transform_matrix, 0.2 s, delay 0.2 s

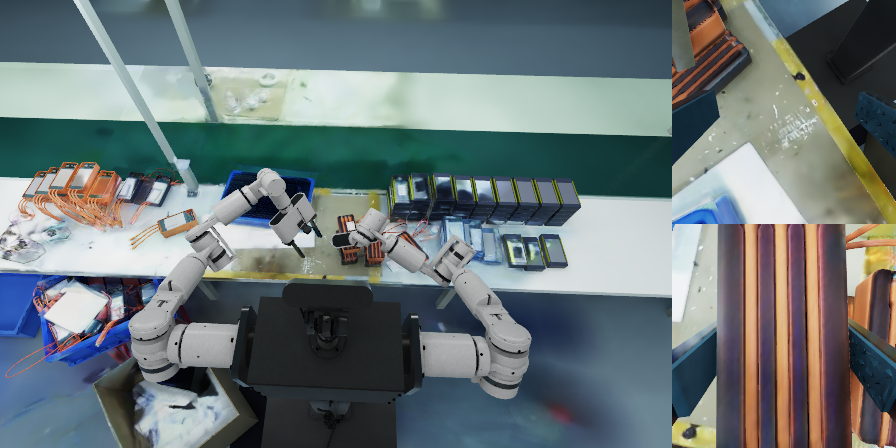R 503 -50 105, 49 9 -86, 20 -98 1, 67. L 440 94 155, -28 -41 -87, -84 54 1, 94. Camera -181 -25 1349, 51 2 -86, 4 -100 0
right matrix: 0.847 0.200 0.493 0.503 0.177 -0.980 0.094 -0.050 0.502 0.008 -0.865 0.105; gripper: 0.067
left matrix: -0.468 -0.839 -0.278 0.440 -0.732 0.544 -0.409 0.094 0.495 0.012 -0.869 0.155; gripper: 0.094

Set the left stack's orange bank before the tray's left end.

right matrix: 0.826 0.306 0.473 0.495 0.268 -0.952 0.147 -0.033 0.495 0.006 -0.869 0.105; gripper: 0.027
left matrix: -0.471 -0.838 -0.277 0.440 -0.731 0.546 -0.410 0.093 0.495 0.010 -0.869 0.154
